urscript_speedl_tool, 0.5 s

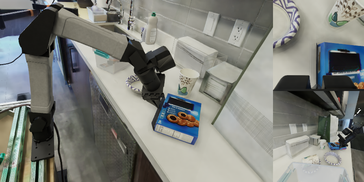R 119 419 523, 45 80 40, 88 -33 -33, 0. Camera 463, 5 56 83, 100 -9 0

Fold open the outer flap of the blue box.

speedl(in_tool([-0.030, -0.011, -0.082, -0.14, -0.07, 0.12]), a=5)
rq_move(255)
